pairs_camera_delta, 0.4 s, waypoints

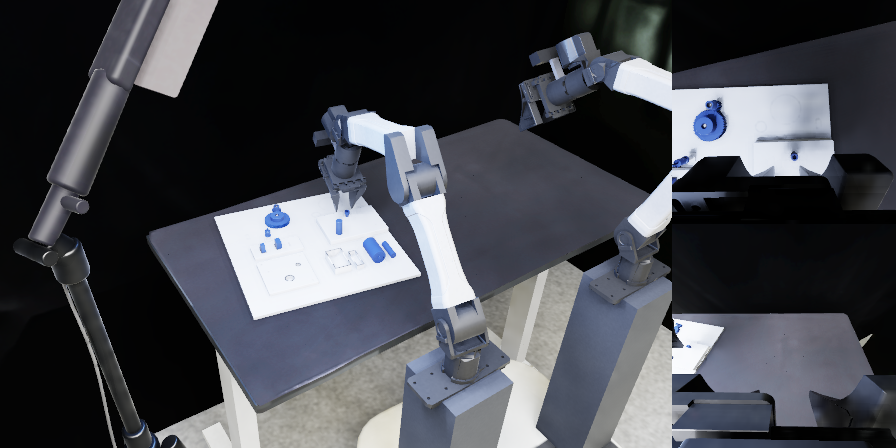R 472 -238 1446, -41 15 90, 84 -32 44, 74. L 20 -44 1470, -13 53 84, 94 -21 28, 37. Camera 886, 0 -81 -58

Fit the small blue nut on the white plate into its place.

R: position x=+0 y=+0 z=+0 rotation rx=-0.1 ry=+0.0 rz=+0.0 | L: position x=+13 y=-4 z=+3 rotation rx=+0.5 ry=-0.2 rz=+0.1 grip=-1
